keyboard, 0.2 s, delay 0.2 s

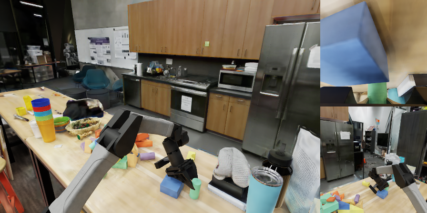R 139 497 530, 40 81 -42, 73 -1 68, 26. Camera 556, 0 33 95, 100 -1 0

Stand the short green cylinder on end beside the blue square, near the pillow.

> x7
